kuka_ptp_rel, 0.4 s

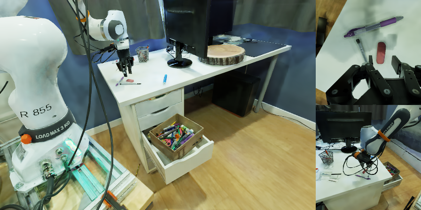R joints 42 29 -12 -120 11 148 99, 504 294 57, 0 0 -100, 97 24 0, 44. Camera -33 -487 432, 58 59 -57, 66 -74 -9

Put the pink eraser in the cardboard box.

PTP_REL {A1 -0.25, A2 0.32, A3 0.20, A4 0.30, A5 -0.34, A6 0.05, A7 0.30}
GRIP(44.3)
